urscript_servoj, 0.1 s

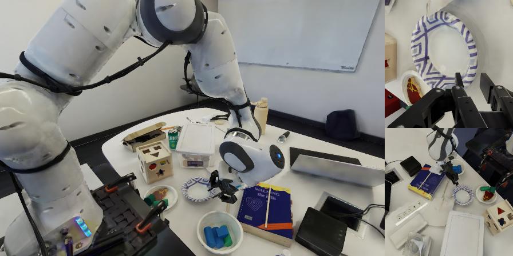R joints -20 47 -7 -116 51 128 109, 443 -119 75, -3 62 -79, -2 -79 -62, 29. Camera -11 -472 650, 63 64 -44, 71 -71 -2
servoj([-0.3567, 0.8231, -0.1260, -2.0231, 0.8824, 2.2404, 1.8961])
rq_move(172)

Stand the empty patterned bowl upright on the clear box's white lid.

servoj([-0.4024, 0.9360, -0.0769, -1.9366, 0.9198, 2.2198, 1.8329])
rq_move(173)
